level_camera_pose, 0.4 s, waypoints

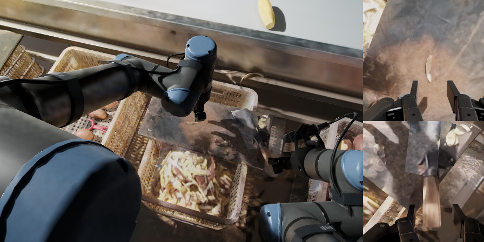R 296 700 239, -14 91 40, 94 -1 35, 48. L 45 712 408, 0 100 0, -18 0 98, 39. Camera 1053, -1 88 47, 100 1 0
R574675310486591540594499535048 L511678352500600500482500598039

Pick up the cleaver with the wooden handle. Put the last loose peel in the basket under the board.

R573686313486591540594499534048 L511688352500600499482501598039
